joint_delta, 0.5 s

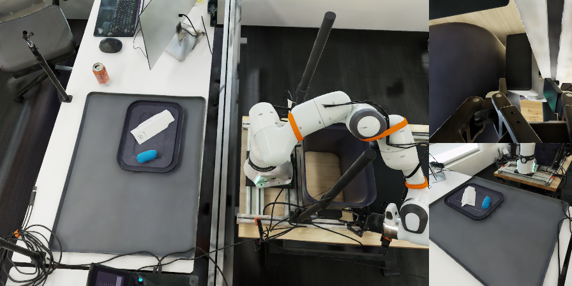R joints 16 -65 128 -95 30 77 145, -205 -356 58, 31 77 -56, -94 34 -6, 46. Camera -618 160 1478, 45 3 -89, 7 -100 0

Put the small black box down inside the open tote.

R514504504463506521482499
